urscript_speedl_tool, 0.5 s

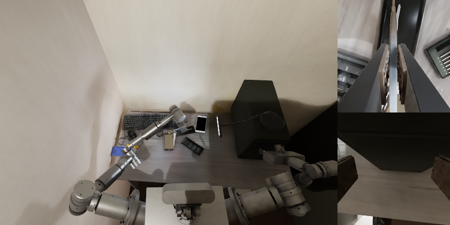R 524 953 345, -5 82 57, 100 6 0, 78. L 72 1158 612, 23 97 10, 35 1 -94, 7. Camera 1230, -2 84 54, 100 3 0

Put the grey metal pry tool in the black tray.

speedl(in_tool([0.000, 0.000, 0.000, 0.00, 0.00, 0.00]), a=5) # right
rq_move(0) # right
speedl(in_tool([0.059, -0.011, -0.009, -0.09, 0.09, 0.28]), a=5) # left
rq_move(255) # left
